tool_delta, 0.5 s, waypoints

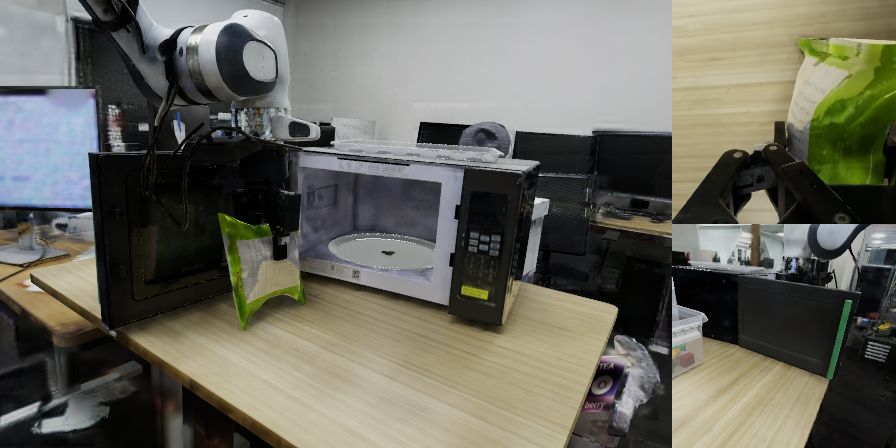R -97 206 663, 7 99 -7, -72 10 68, 61. Camera 311, 1 23 97, 100 -5 0

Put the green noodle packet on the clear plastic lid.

R502499499500500500500
